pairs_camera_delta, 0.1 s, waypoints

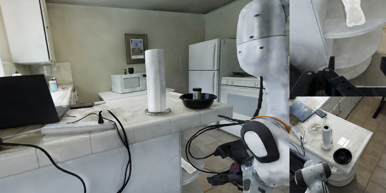R 285 323 625, -30 52 80, 91 -9 40, 72. Camera 539, -7 -98 -19

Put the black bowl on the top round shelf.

position x=+7 y=-54 z=-20 rotation rx=-7.1 ry=+10.7 rz=+3.9 grip=-1
